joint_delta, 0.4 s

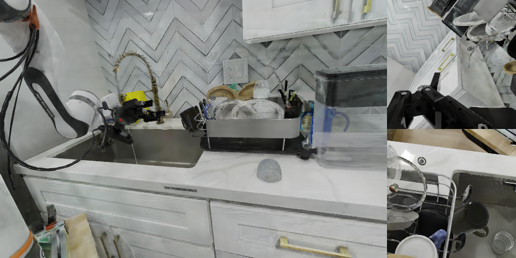R joints 14 8 39 -139 -87 72 109, 464 136 425, 64 -76 13, 66 45 -60, 87. Camera 185 -481 566, 52 78 -33, 80 -59 -12

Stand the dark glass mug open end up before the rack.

R645895362817337214784500
